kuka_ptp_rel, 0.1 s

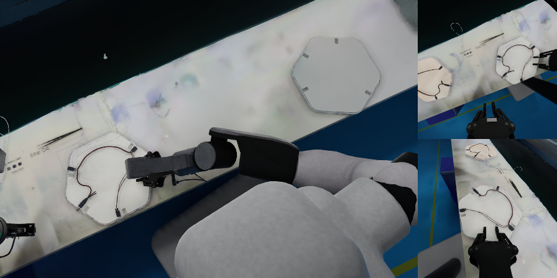R joints 1 17 -45 -103 -7 42 23, 327 99 27, 36 62 -69, 89 -45 6, 26. L joints -126 74 144 -109 -90 68 -3, 336 368 153, 0 0 -100, -50 -86 0, 17. Camera 110 37 1093, 18 -12 -98, -56 -83 0

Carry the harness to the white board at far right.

R: PTP_REL {A1 4.12, A2 0.19, A3 -2.00, A4 0.63, A5 -0.71, A6 3.36, A7 3.23}
L: GRIP(17.3)
